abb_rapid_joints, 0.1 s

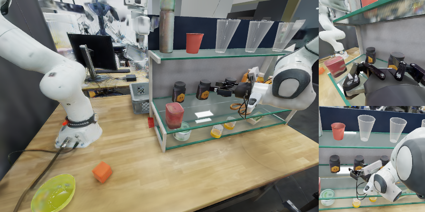R joints -5 24 7 -129 142 121 16, 677 135 276, 82 56 -13, 56 -83 -4, 89. Camera 180 577 537, 80 -25 -55, -28 -96 3
MoveAbsJ [-5.5,24.1,7.0,-128.7,141.7,120.7,15.8], vmax, fine, tool0;
g_MoveTo 88.8;

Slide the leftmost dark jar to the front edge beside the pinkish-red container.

MoveAbsJ [-0.9,34.0,9.4,-119.0,150.5,119.7,7.8], vmax, fine, tool0;
g_MoveTo 88.5;
